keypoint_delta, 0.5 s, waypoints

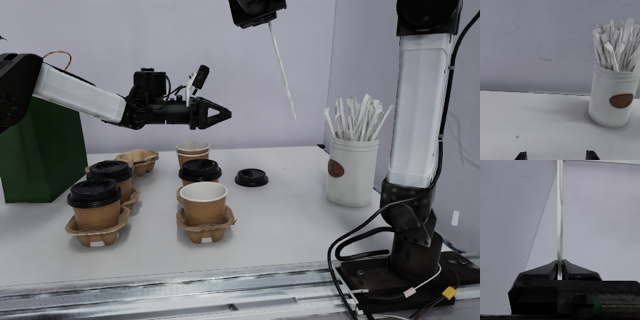R 57 -69 766, 32 25 91, -92 31 23, 4. L -37 145 824, 98 5 21, 21 -1 -98, 36. Camera 339, 0 31 95, 100 0 0

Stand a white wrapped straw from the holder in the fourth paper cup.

R394512368387542506395538485 L500500500499500504501499496
